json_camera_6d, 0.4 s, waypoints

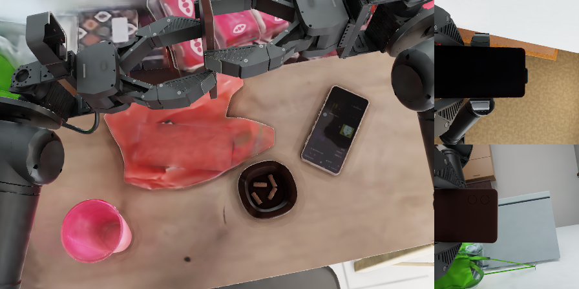R -20 -138 532, -99 15 -5, -16 -88 44, 75. L -11 -122 566, 97 -23 -11, 16 89 -44, 75. Camera 782, 0 -28 -96
{"right": {"position": [-0.020, -0.138, 0.532], "rotation": [-0.019, -0.443, -0.896, -0.162, -0.883, 0.440], "gripper": 0.075}, "left": {"position": [-0.011, -0.122, 0.566], "rotation": [-0.195, -0.406, -0.893, 0.157, 0.886, -0.437], "gripper": 0.075}}

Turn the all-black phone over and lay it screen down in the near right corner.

{"right": {"position": [-0.020, -0.138, 0.532], "rotation": [-0.019, -0.443, -0.896, -0.160, -0.883, 0.440], "gripper": 0.062}, "left": {"position": [-0.011, -0.122, 0.566], "rotation": [-0.196, -0.406, -0.893, 0.157, 0.885, -0.437], "gripper": 0.096}}
